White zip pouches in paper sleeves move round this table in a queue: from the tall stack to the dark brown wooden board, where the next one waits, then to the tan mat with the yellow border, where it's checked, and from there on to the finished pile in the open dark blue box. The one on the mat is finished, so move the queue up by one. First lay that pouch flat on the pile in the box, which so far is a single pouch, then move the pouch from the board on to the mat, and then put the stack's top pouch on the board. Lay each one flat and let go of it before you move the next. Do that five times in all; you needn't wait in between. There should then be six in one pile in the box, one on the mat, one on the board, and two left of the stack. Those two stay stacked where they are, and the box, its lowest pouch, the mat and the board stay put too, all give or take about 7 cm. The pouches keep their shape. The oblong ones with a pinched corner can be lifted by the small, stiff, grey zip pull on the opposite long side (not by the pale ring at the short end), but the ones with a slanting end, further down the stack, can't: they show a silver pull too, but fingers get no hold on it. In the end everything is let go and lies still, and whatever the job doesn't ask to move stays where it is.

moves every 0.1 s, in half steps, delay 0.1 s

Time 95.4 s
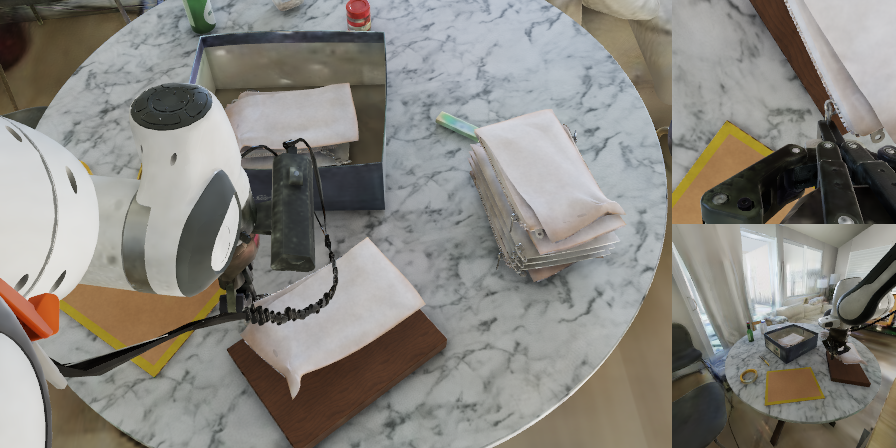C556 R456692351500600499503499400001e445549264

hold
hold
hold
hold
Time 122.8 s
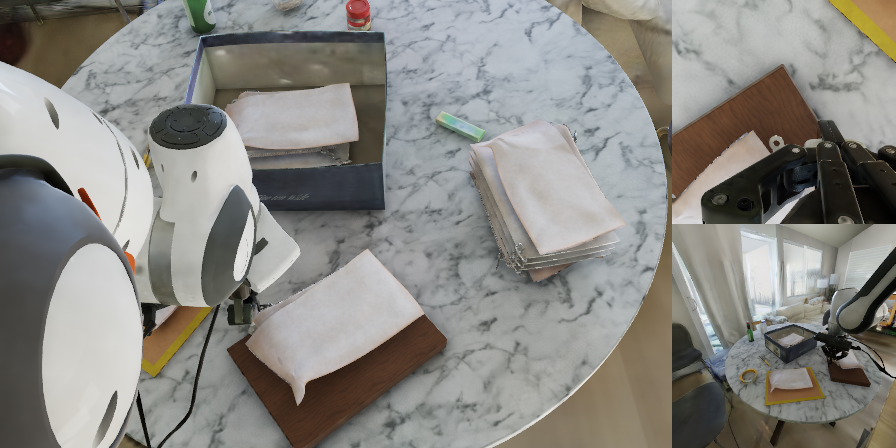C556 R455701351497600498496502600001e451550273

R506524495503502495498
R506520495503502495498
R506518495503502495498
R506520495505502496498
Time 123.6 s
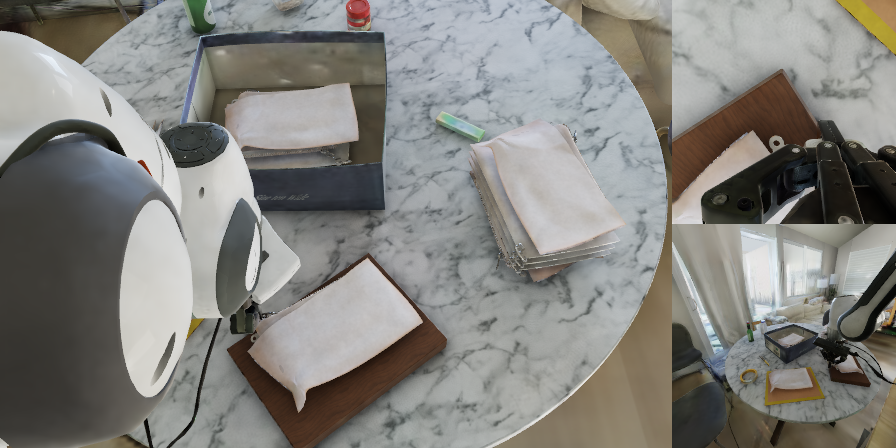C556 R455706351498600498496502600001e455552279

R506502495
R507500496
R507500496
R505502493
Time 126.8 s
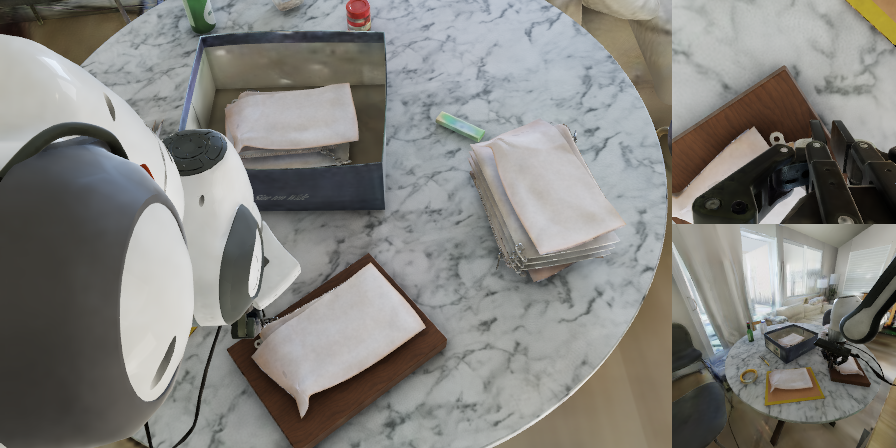C556 R456706351499600500497500600013e454552278

R496450498
R488436510502488496500
R477428522505476496500
R463436537505462496500
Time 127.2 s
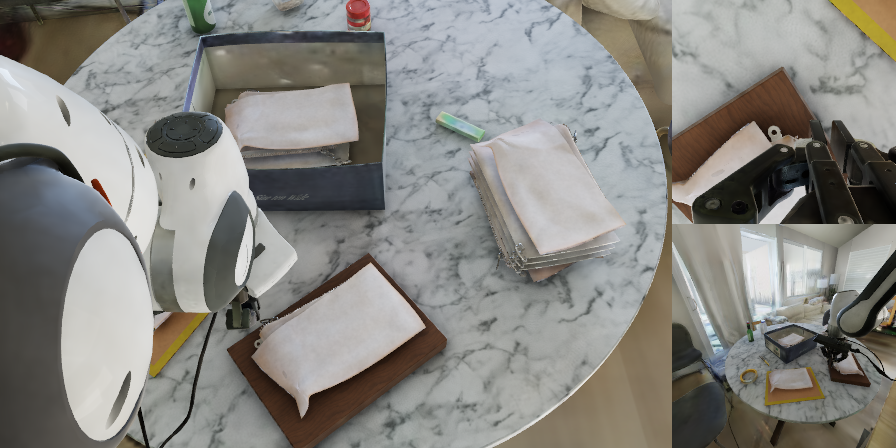C556 R454701352498600499494501600013e451550274

R456446543506454498500
R452460549506448498500
R451470550504446499500
R451476553503446497500
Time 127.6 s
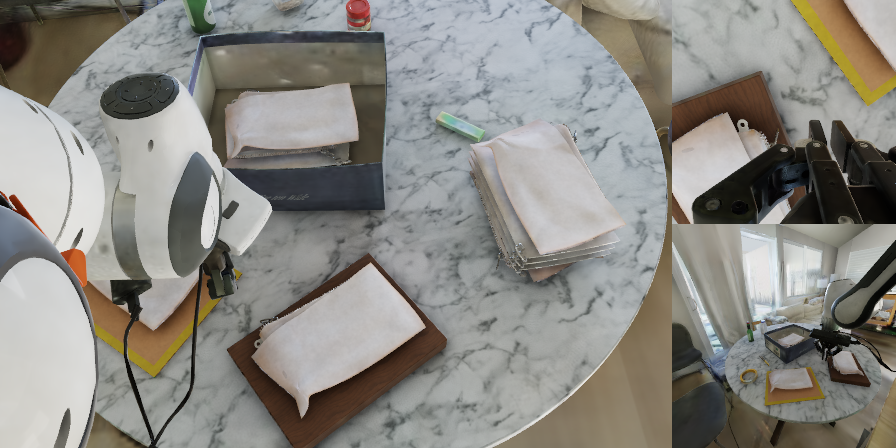C556 R447692358500600502471498596013e448550269

R452482555502446496500
R452486557502444496500
R453492559502444496500
R453496562502444496500
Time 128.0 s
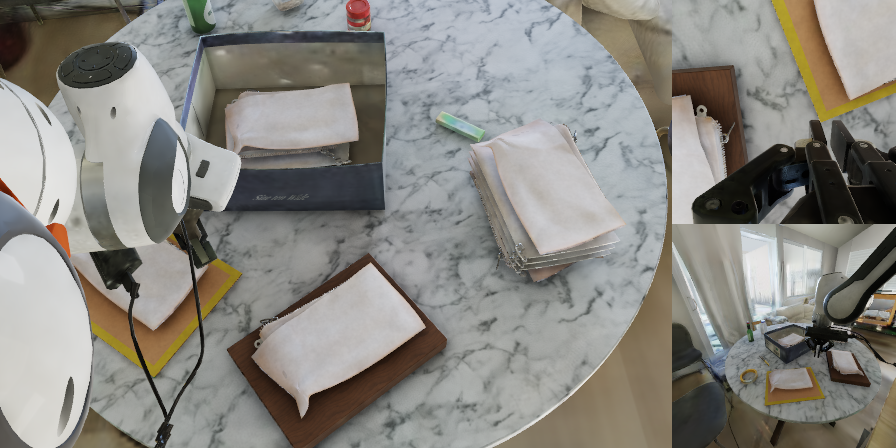C556 R439687366500600504446496584013e447550270

R454496563502444496500
R454498563502444496500
R453498565502444496500
R453498565500444494500
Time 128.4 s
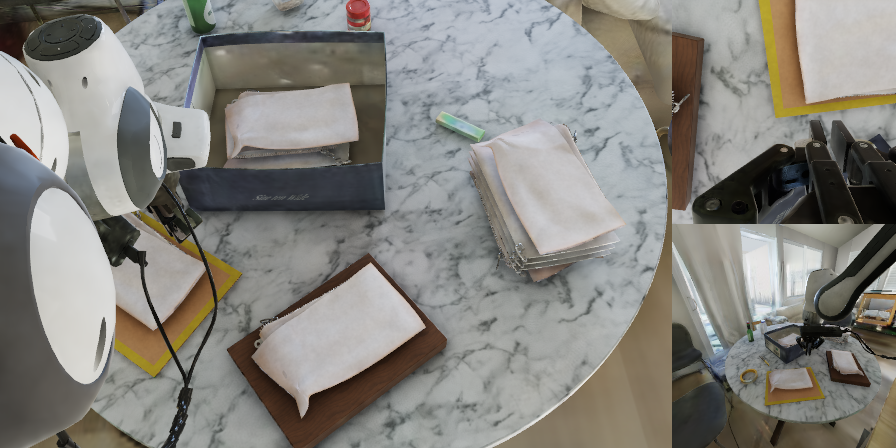C556 R432684374500600506424496565013e448551275

R453498565500442494500
R453498565500442494500
R451498566500444494500
R452500567502444493500
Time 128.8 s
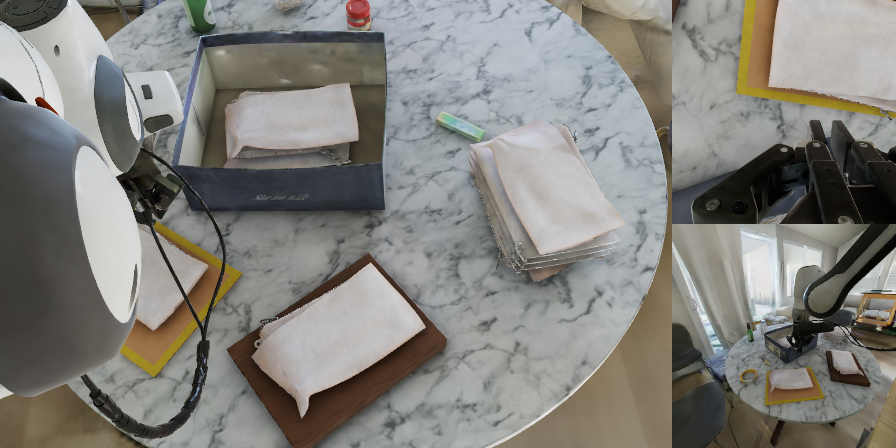C556 R424682381501600507409498540013e449552281

R452502567502444493500
R452508567502444493500
R452510567502444493500
R451518569502444493500
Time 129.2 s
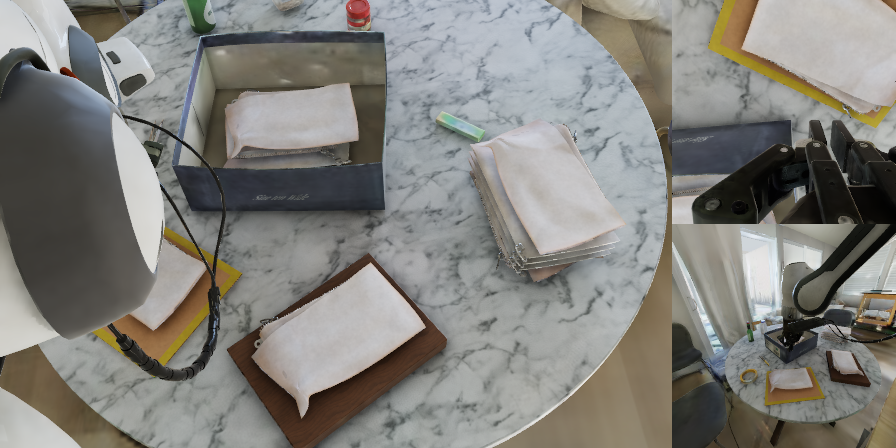C556 R416679389501600509401500513013e450555287

R452524570502444493500
R452538570502444493500
R454550569502446493500
R468548554500462494500
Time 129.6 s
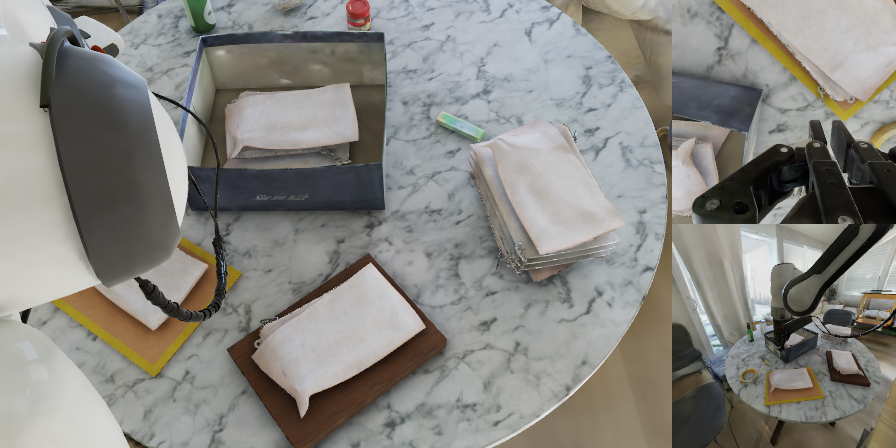C556 R408680397502599511401503484013e451558295

R478558542500474494500
R488562532502482496500
R494562526502486496500
R495558525503490497500
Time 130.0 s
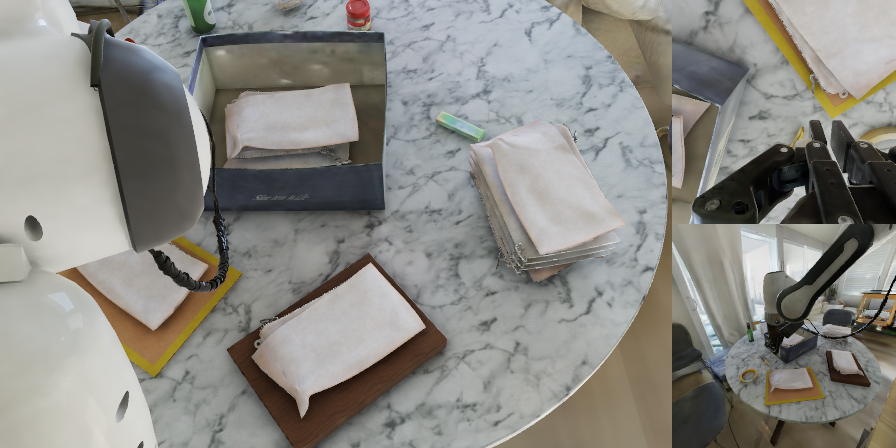C556 R404685401502599511405505471013e451563302

R495552525503492497500
R495546525504492499500
R497544524504492499500
R495542522506494500500
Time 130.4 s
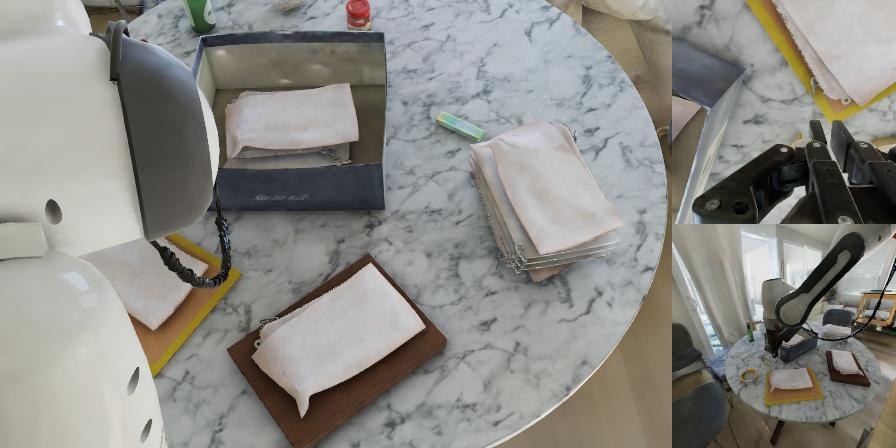C556 R404690402502600509406505467013e451566306

R497542521507494499500
R497542521507494499500
R499536520507496499500
R497530518506496500500
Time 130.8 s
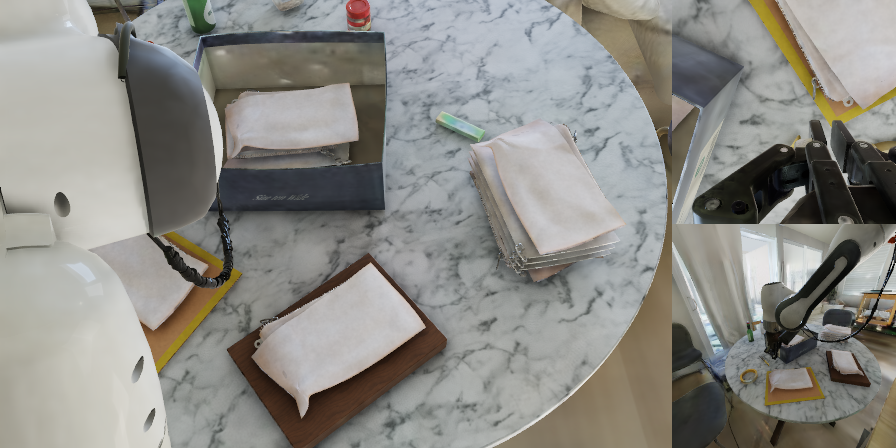C556 R403693403502600510406506465013e451567308

R499524517506498500500
R499522517506498500500
R500522516506498500500
R500522516506498500500
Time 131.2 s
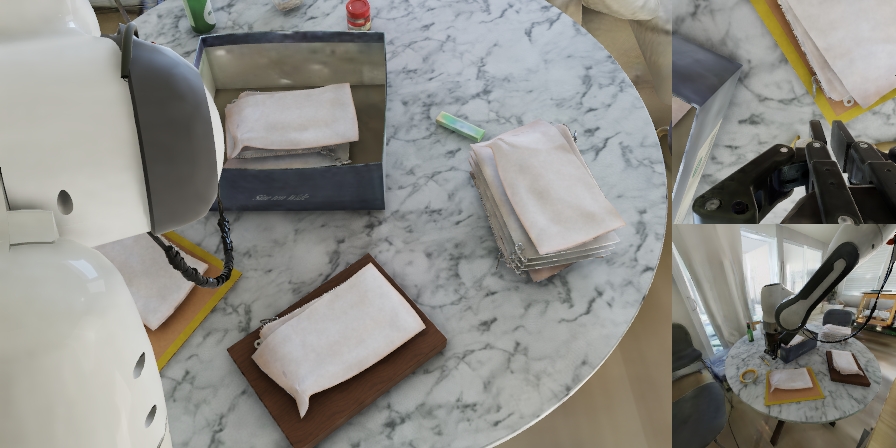C556 R403694404502599510407506465013e451568308

R500520513
R499516508
R498508504
hold
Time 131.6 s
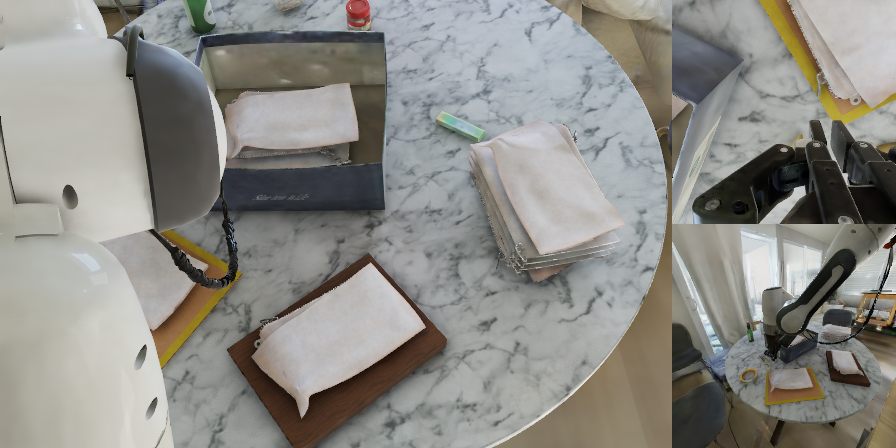C556 R403697405502599512407506463013e451569310

R500496500
R500494500
R502496499
R503496497
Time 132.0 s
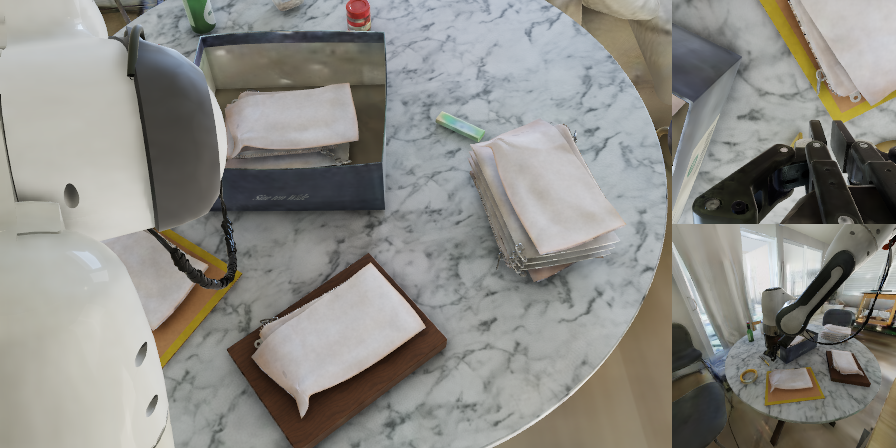C556 R403697406502599512407506464013e451569310

R502498496
R502498496
R502498496
R502498496
R502498496
R502498496
R502498496
R502498496
R502498496
R502498496
R502498496
R503500495
R503500495
R502500496
hold
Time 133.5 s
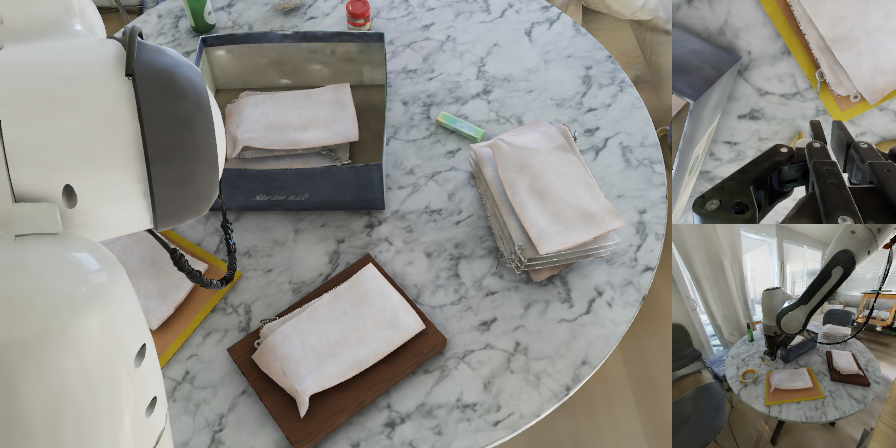C556 R403696405502599512407506464013e451569310

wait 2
R503512500
R504522499499498498500
R504544499
R504558502
R497556505
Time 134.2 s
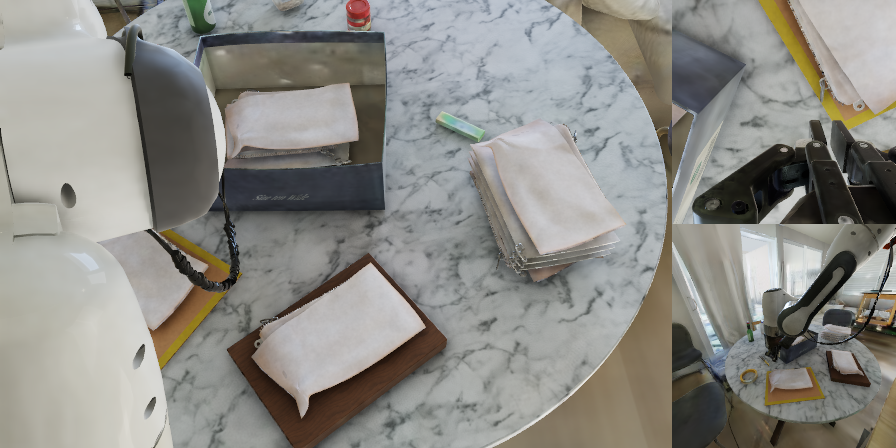C556 R405698404504599511407508464013e451569310

R491558511
R488554513502498506500
R487546516504498505500
R487542516504498505500
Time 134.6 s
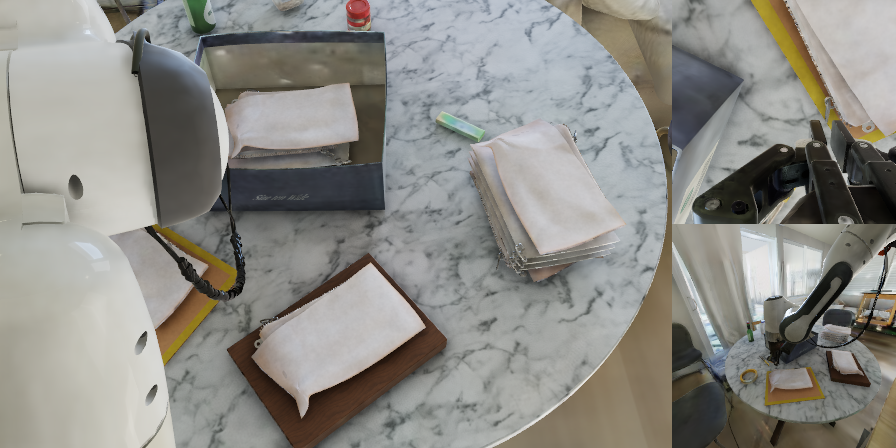C556 R405705403504599510407508463013e450572313

R487538516
R486530517
R486528517
R486530517
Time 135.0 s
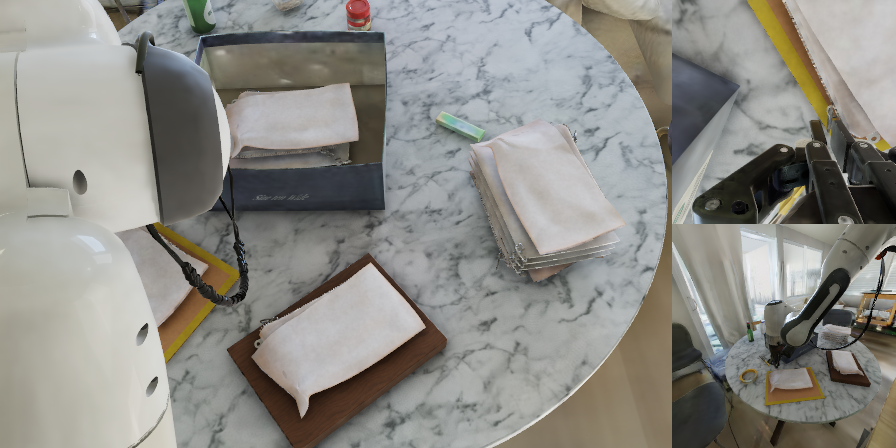C556 R406708403505599511408508463013e450573314

R487528519
R487530519
R486530520
R486526520
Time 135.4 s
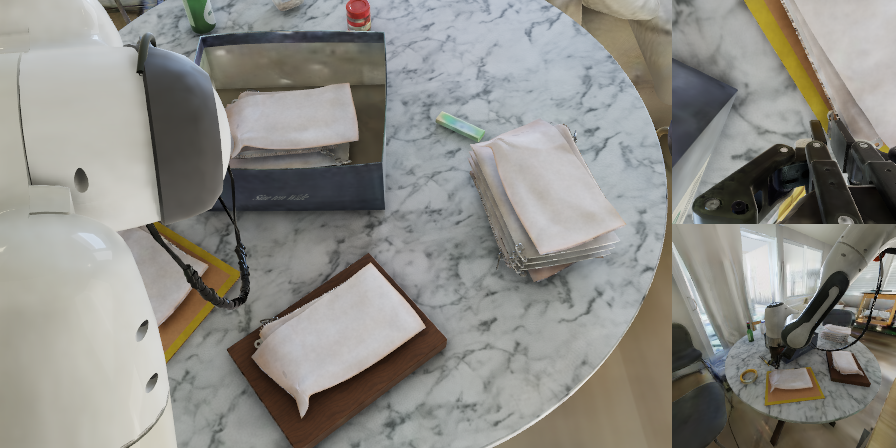C556 R406710402505599511408508463013e450574315

R486522520
R484520519
R484520519
R484520519
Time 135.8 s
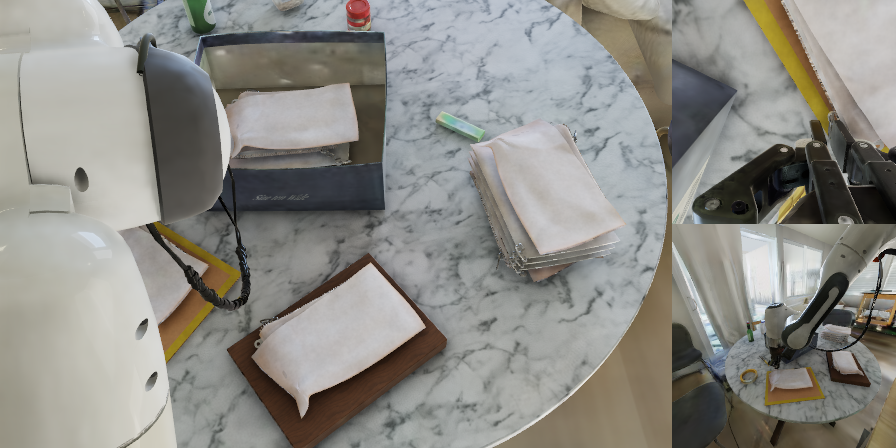C556 R406711403504599511408508463013e450575316

R487520516
R492516512
R497508508
R498498504
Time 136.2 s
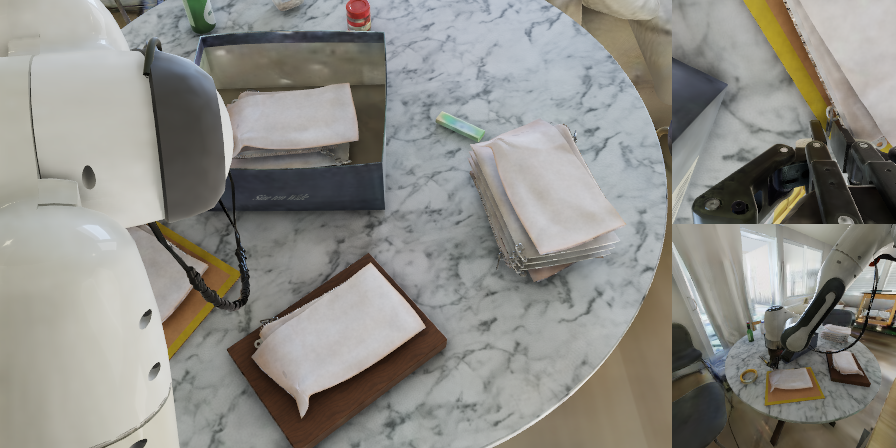C556 R404714405503599512407507463013e450577318

R498494501
R499492498
R500494497
R502494496
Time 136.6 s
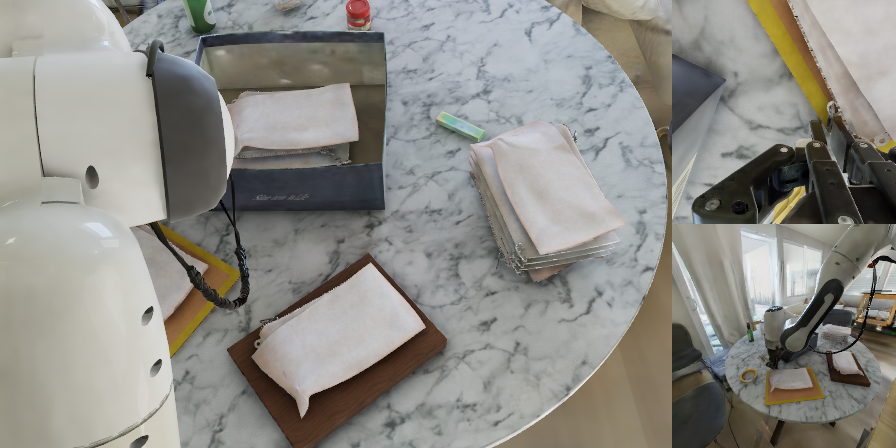C556 R404714405502599512407507463013e449578318

R502494496
R502494496
R502494496
R502494496
R502496496
R502496496
R503498495
R502500493
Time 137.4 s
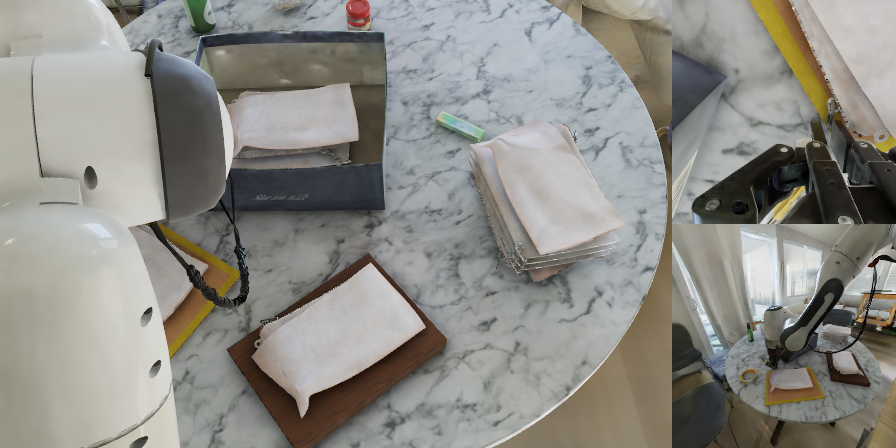C556 R404713406502599513407507463013e449577318

R502500493
R502500493
R502500496
hold
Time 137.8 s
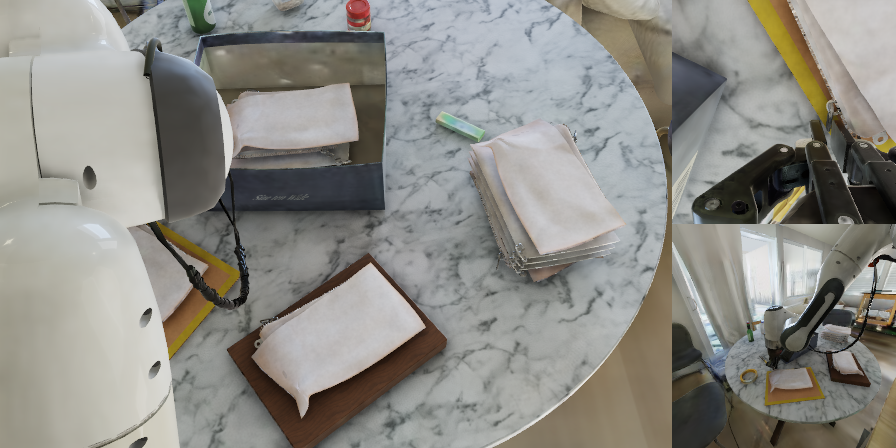C556 R404713405502599512408507463013e449577318

hold
hold
R502500499498500501486
R502500499498500501486
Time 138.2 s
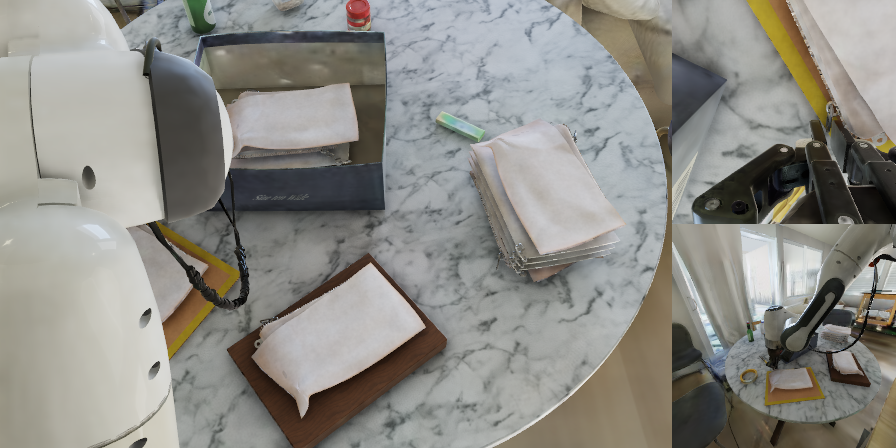C556 R404713405503599512408507462012e449577318

R502500499498500501490
hold
hold
hold
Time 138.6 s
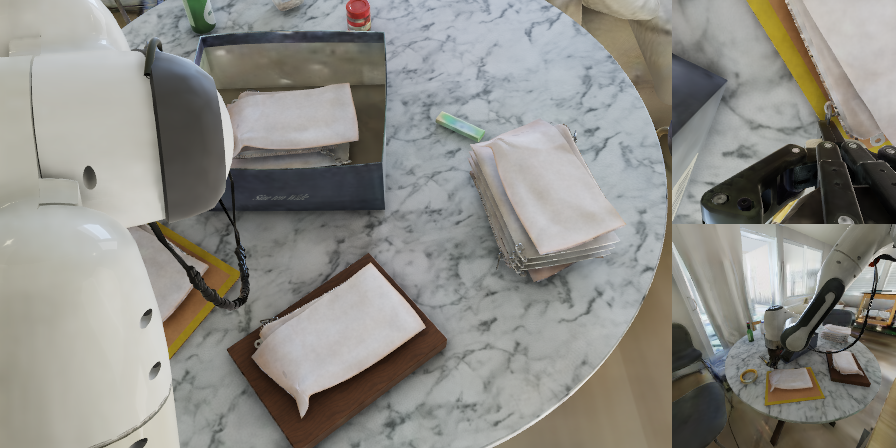C556 R404713405502599512407507463001e450577318

hold
hold
hold
hold
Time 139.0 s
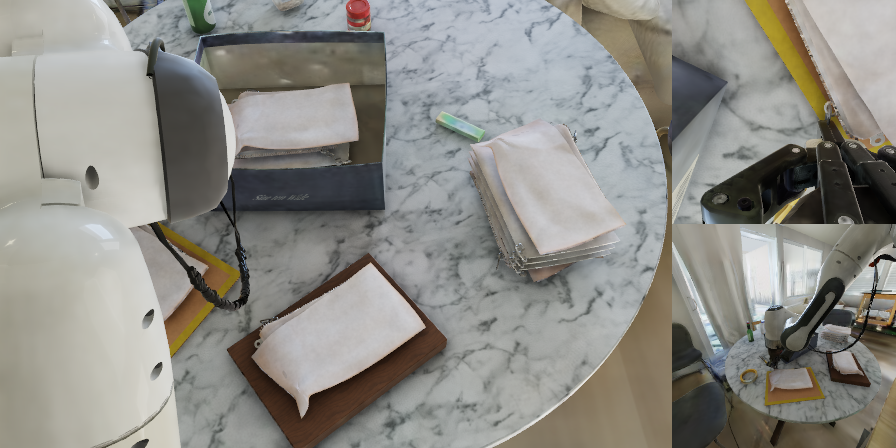C556 R404713405502599512407506463001e450577318

R498490501
R500478503
R500454503
R503432503
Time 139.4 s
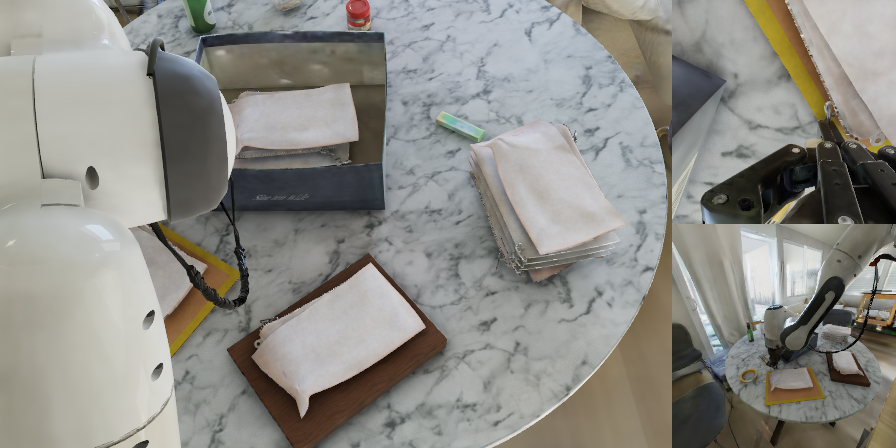C556 R404712405502599511407506463001e450576317

R504416502
R504406499
R505432496
R506460495
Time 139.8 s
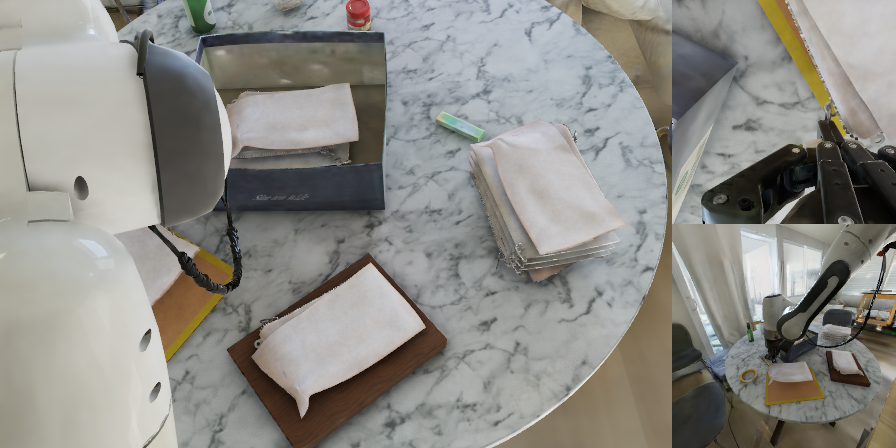C556 R403701406501599511407506462001e451572313

R506486495
R505500496
R503504500
hold
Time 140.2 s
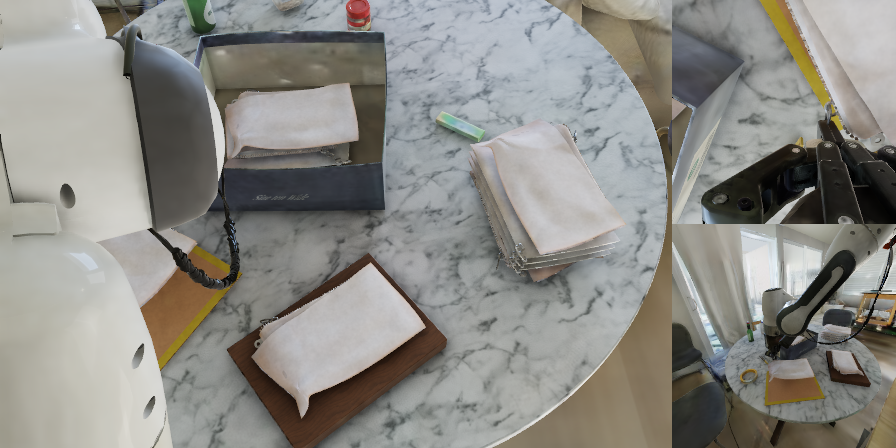C556 R404697405502599511408506462001e451569310

R501500504
R498498504
R498498504
R498498504
R498498504
R498498504
R498498504
R498498504
R498500504
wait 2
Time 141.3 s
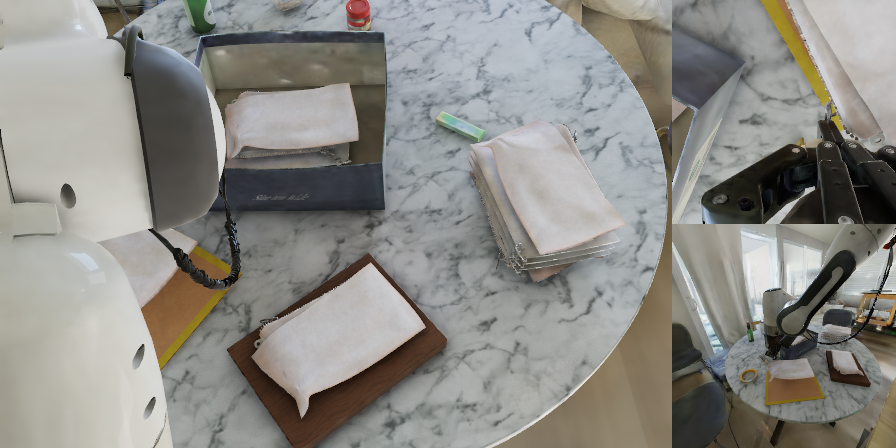C556 R404697405502599512408506462001e451569310

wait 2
R500486500
R500472500
R501444502502496499499
R503420500500494497499
R519396513497486497499
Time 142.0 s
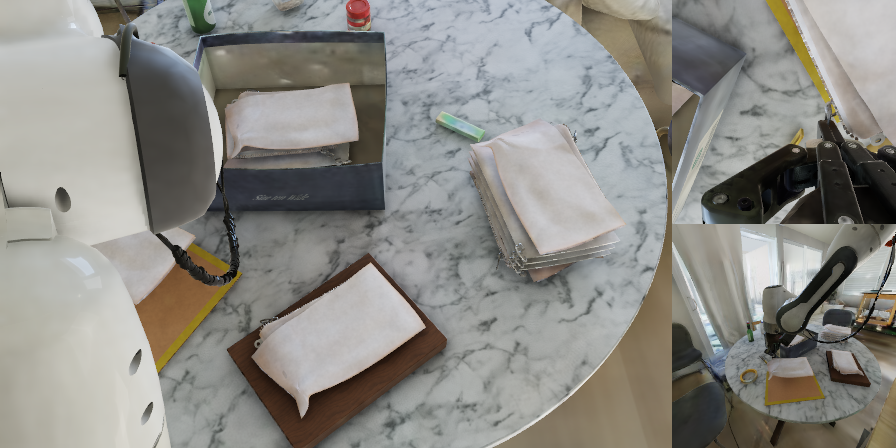C556 R403693406501599513408506462001e451568308

R535382525497478497499
R551402543497474497499
R560430554496472495499
R558458558495472497499
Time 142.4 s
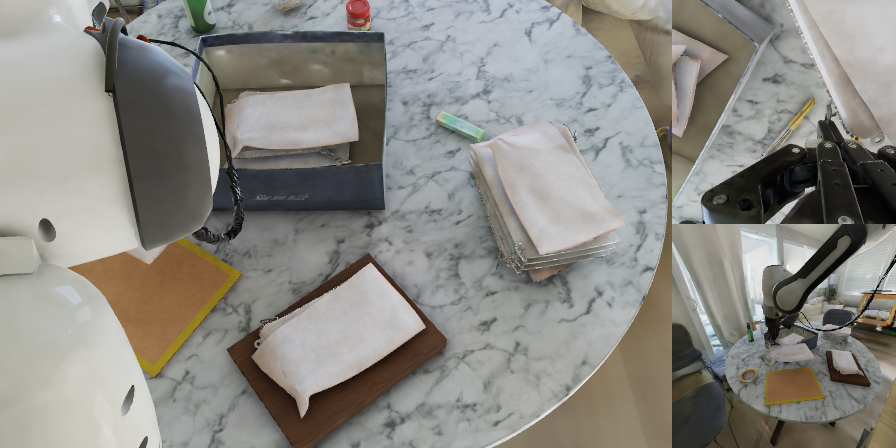C556 R408677411500599515413507452001e452564303

R555480564493472498499
R553494571493470501499
R551504575493472501499
R552512579493472504499
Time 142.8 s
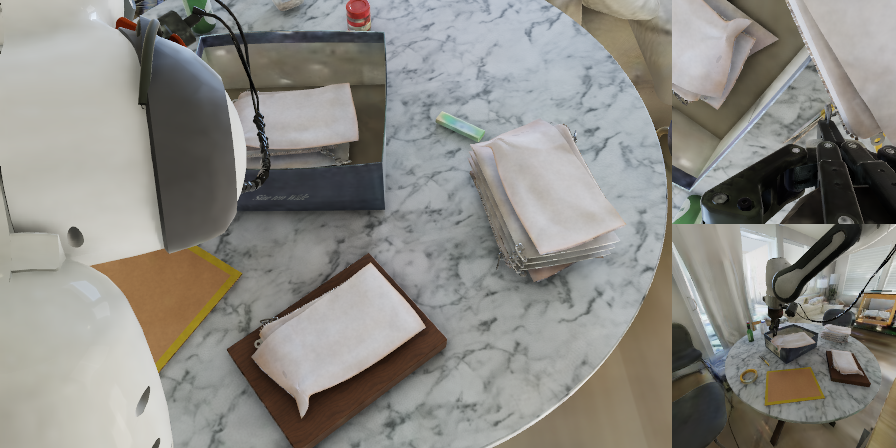C556 R418672420500599515421509440001e456565305

R552514582493472504499
R552516582494472502499
R553520583494472502499
R555524585494472500499
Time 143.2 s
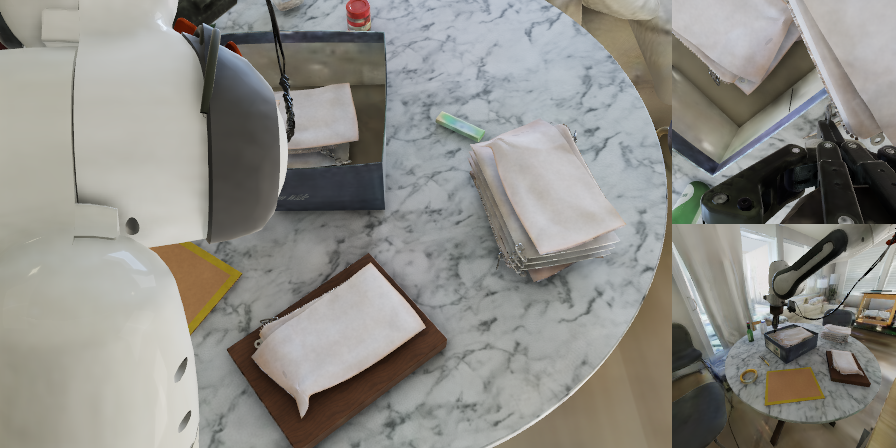C556 R427672431498599514431508428001e460571312

R557526585494472500499
R557538585494474500499
R560548585496474498499
R560556583496476498499
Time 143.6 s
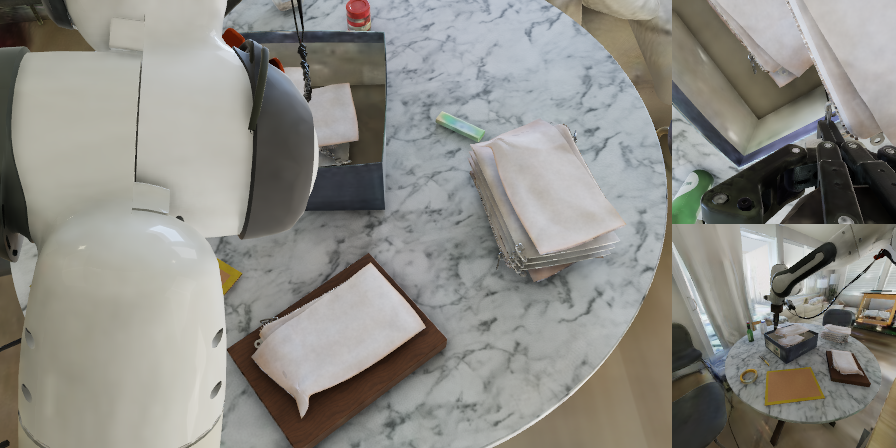C556 R434673441494599513442507419001e463580319

R555574574497478497499
R548582562496482495499
R536578548496488495499
R524574534496492495499
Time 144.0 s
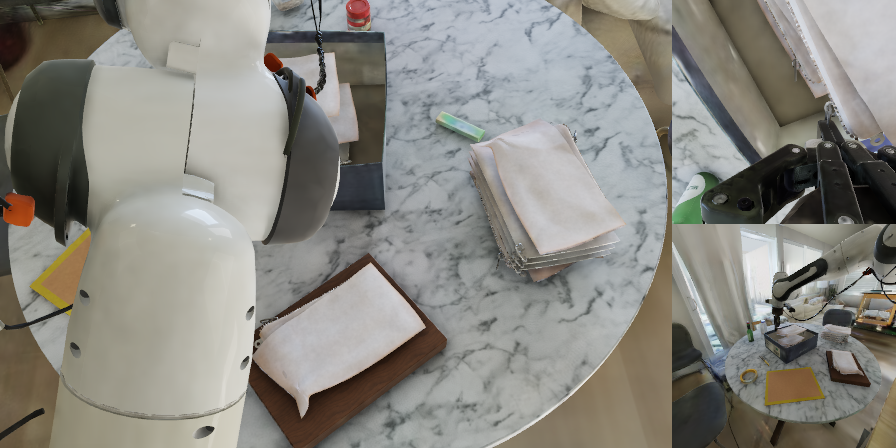C556 R442681450492599512451507413001e466590326

R517564525498496494499
R513556518496498493499
R512544514496500493499
R512540511498500491499
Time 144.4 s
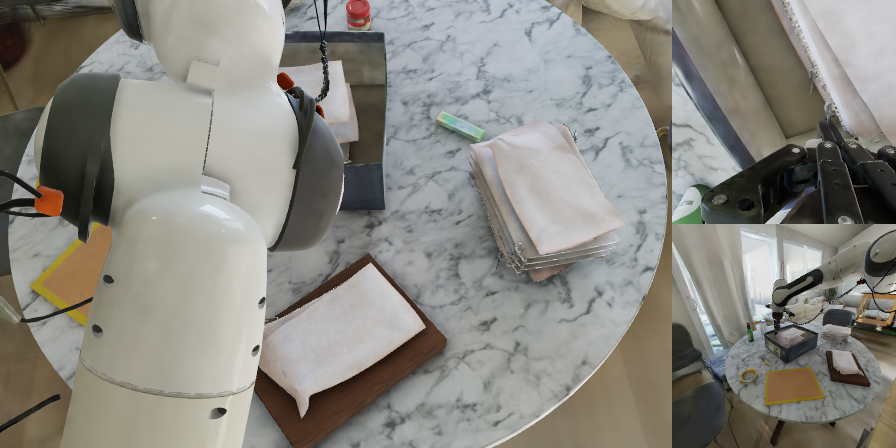C556 R443689453491599511454506411001e466597329

R512538508499500493499
R514538507499500493499
R514534507499500493498
R513534510499502493498
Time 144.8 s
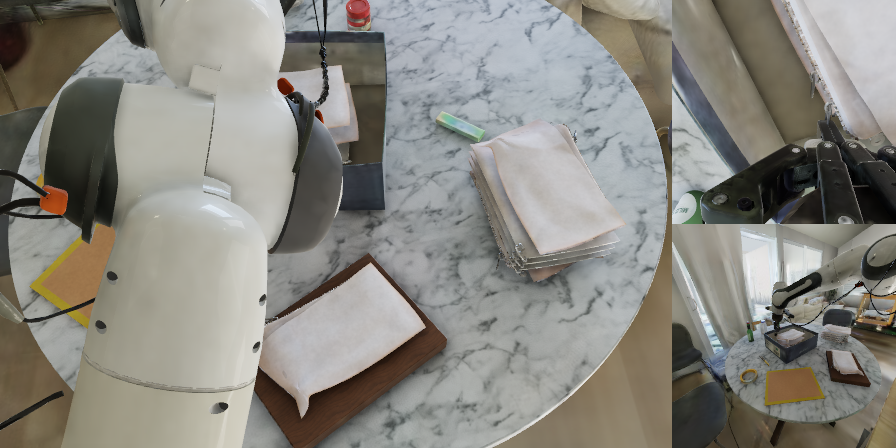C556 R443692453491599510455505411001e465599330

R512536511499502493498
R512532511500502494498
R511530509500502494498
R512530511502502493498
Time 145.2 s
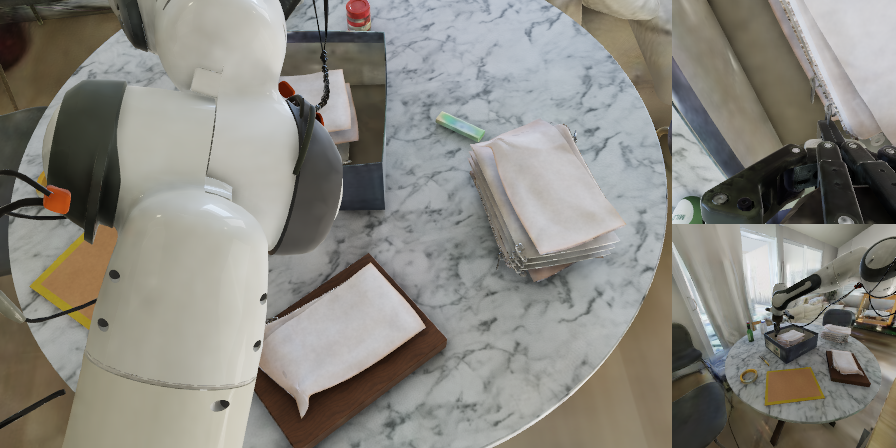C556 R443694453491599510454505411001e465600331

R512526511502502493498
R511524509502502493498
R512522508499502493498
R511522506499502493498
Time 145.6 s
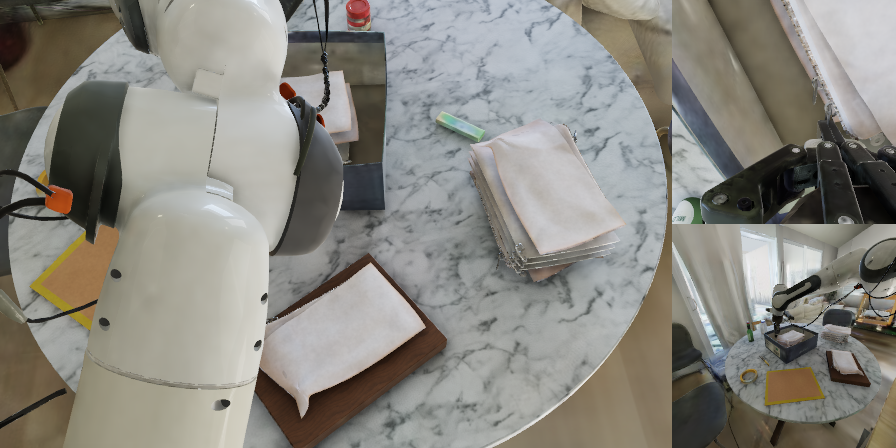C556 R443694453491599510454505411001e465601331

R511522506499502493498
R511522506499502493498
R508520506
R507512505
R503506503
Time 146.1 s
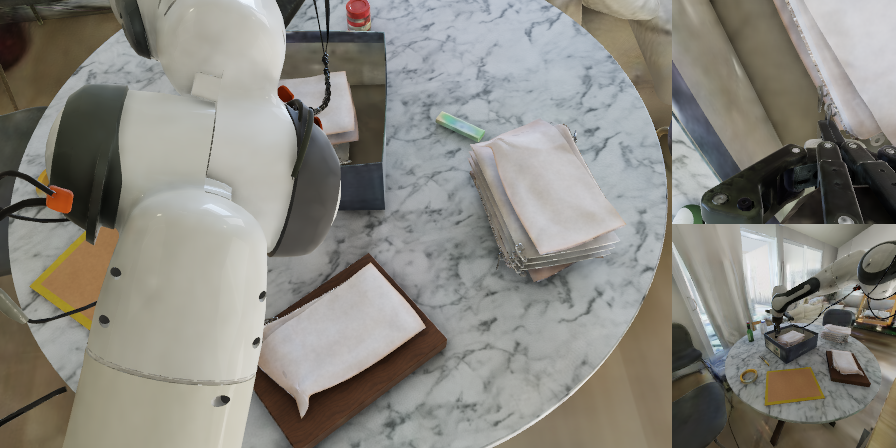C556 R444697454494599510455506411001e465602331

hold
hold
R502498496
R500498494
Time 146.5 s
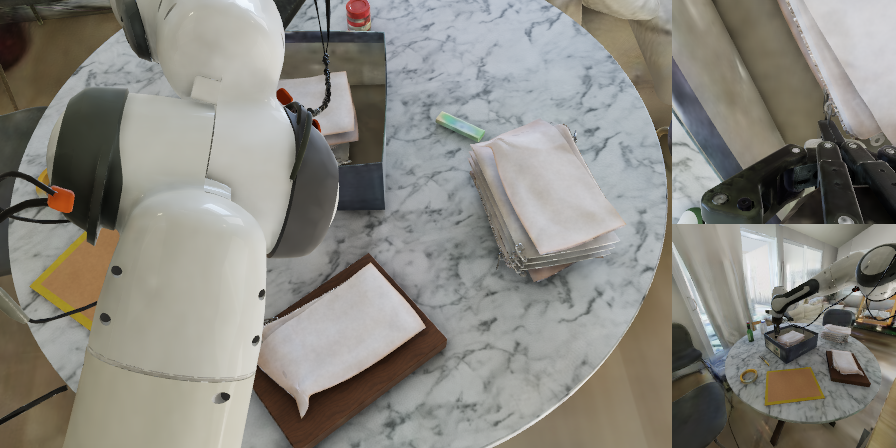C556 R444697455494599511454507412001e464604332

R500500494
R499500496
R500498497
hold
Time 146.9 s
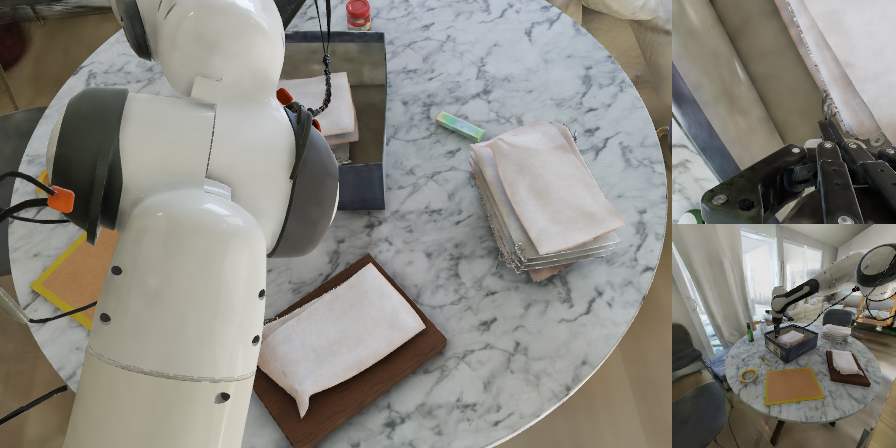C556 R444697454494599510454506412001e464604332

hold
R499498498500498500514
R499498498500498500513
R499498498500498500510
hold
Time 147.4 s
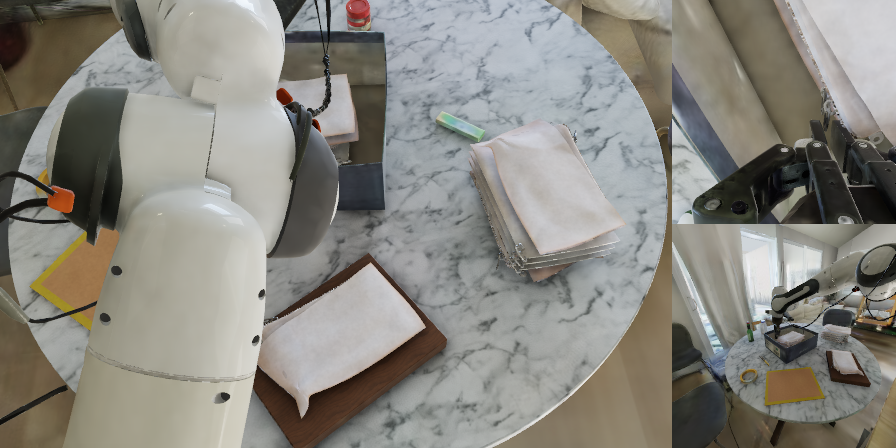C556 R444697454494599510454506412014e464604332

hold
hold
hold
hold
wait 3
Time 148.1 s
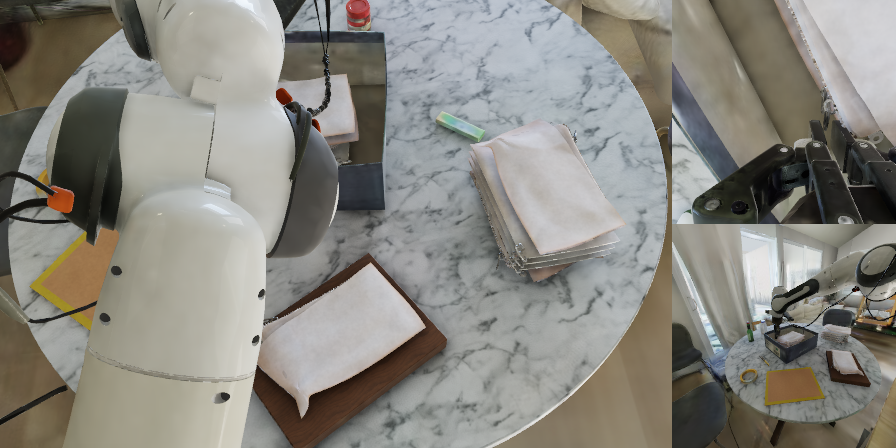C556 R444697454494599510454506411013e464604332

R499492498
R497484500
R497466500
R496450501
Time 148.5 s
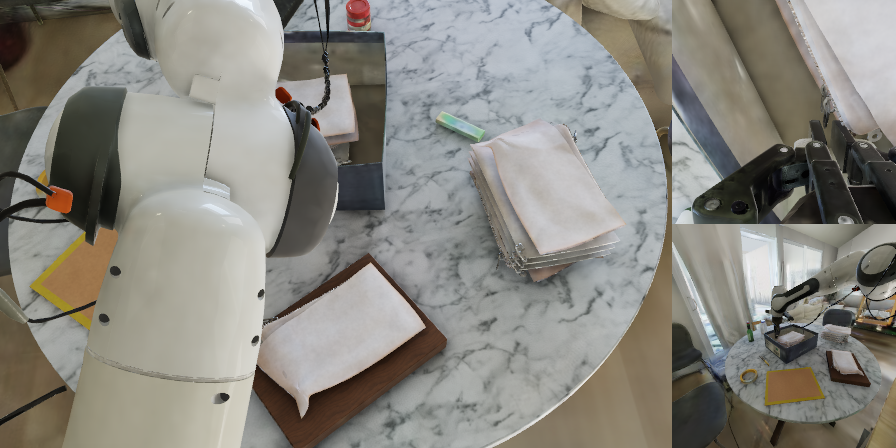C556 R444696454495599510455506411013e464603332

R498428483
R500412466500496500500
R503426436498492501500
R508444408496490501500
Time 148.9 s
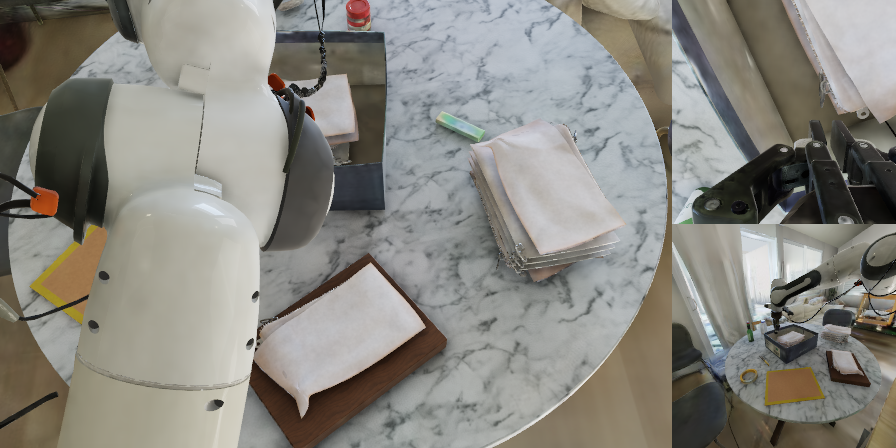C556 R444686454496599511456508411013e464597329

R513462389494490502500
R510482404496492501500
R509492403498492501500
R505498398500490503500
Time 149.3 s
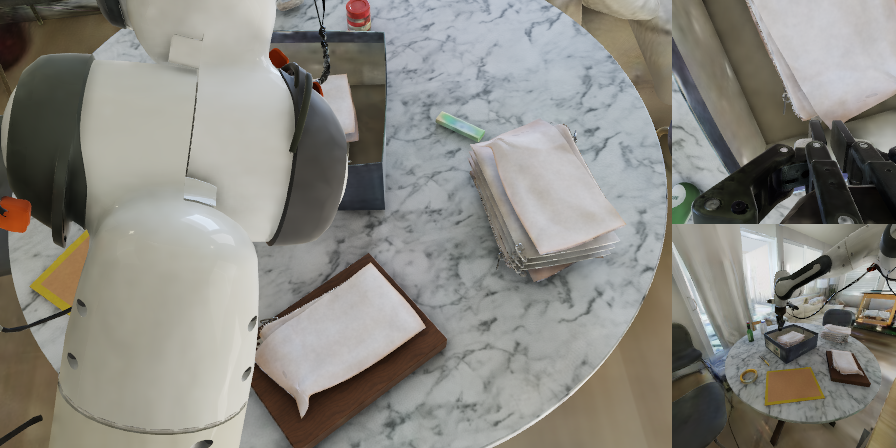C556 R446679443497600508461506408013e467585322

R504500391500488503500
R504498410501492504500
R505496408503492503500
R504496404503490503500
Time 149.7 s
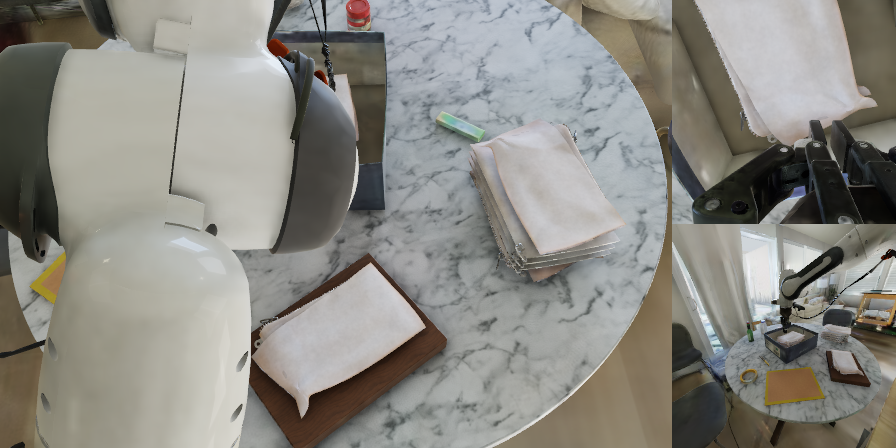C556 R447679431498600506466504406013e469576314

R505498395503488503500
R505496414503492503500
R505496411504492502500
R505494408504492502500
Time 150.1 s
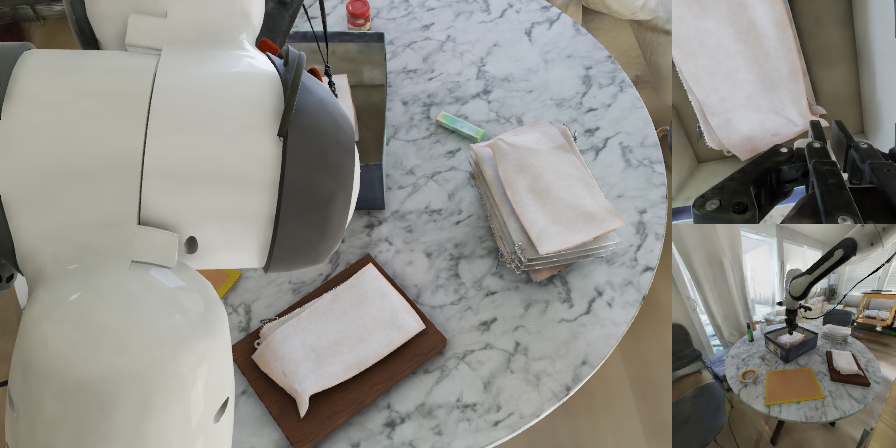C556 R449679418498600504472503404013e469568306

R505496398504490502500
R505494420504492502500
R508492417504492502500
R505492414504492502500
